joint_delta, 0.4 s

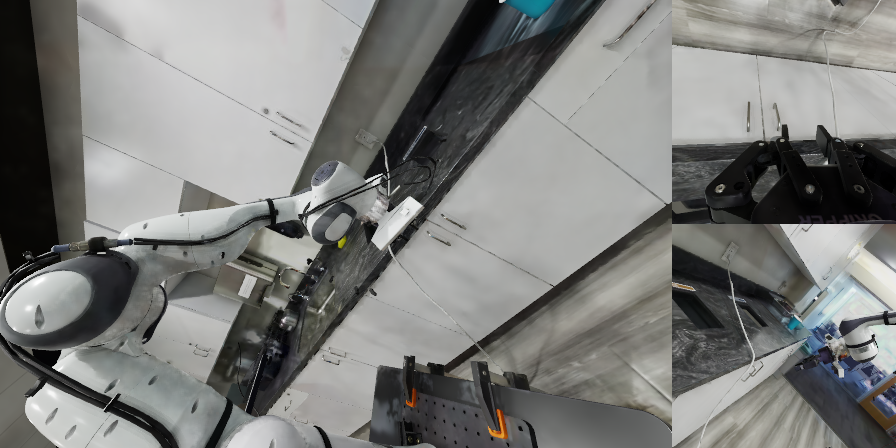R joints 15 11 -23 -136 51 145 -86, 529 -27 69, 20 34 -92, -59 79 16, 40. Camera 132 -454 406, 57 79 -21, 24 -40 -89

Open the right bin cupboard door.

R449624539600630498352499
